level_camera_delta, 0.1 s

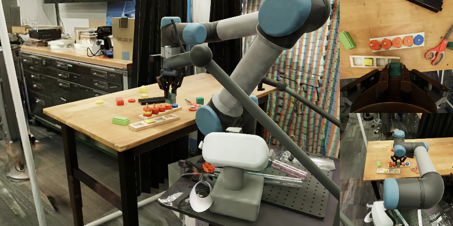R 2 326 1203, -1 100 0, 77 1 64, 25. Camera 429, 0 32 95, 100 0 0

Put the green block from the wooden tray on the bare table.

R516477587500500500475
